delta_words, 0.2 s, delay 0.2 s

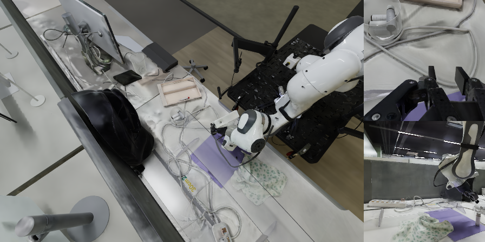R 192 896 436, -34 70 63, 88 1 47, 34. Camera 1032, 0 89 45, 100 0 0

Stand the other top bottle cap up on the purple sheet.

R left 67 up 8 away 75 tipnear 23 ccw 2 tipright 14 open 1
